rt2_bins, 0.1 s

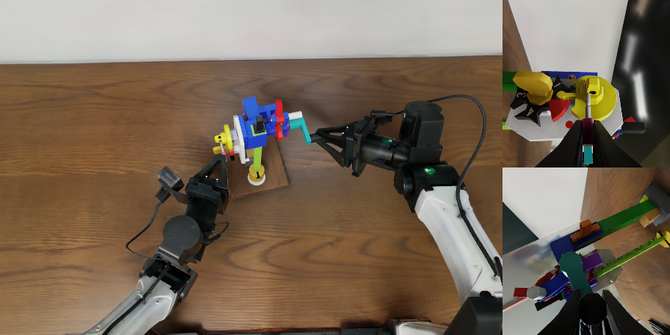R 389 -109 249, 47 81 -35, -47 -11 -87, 16. L 345 91 243, 95 -31 0, 0 1 100, 8. Camera 50 42 932, 38 -1 -93, -3 -100 0

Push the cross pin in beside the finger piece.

0 128 128 128 128 128 128 255 128 128 128 128 128 128 255
